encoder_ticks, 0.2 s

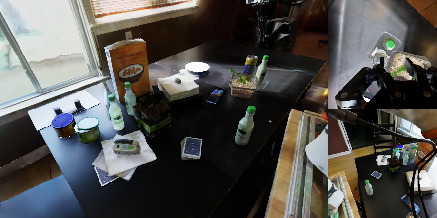R joints -35 24 -22 -106 -5 127 -79, 330 -545 263, -19 -12 -98, -48 88 -2, 44. Camera 202 507 517, 48 -64 -59, -81 -58 -4
1650,2320,1800,847,1989,3497,1146,44

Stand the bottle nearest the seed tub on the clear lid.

1659,2324,1791,872,1967,3455,1164,44
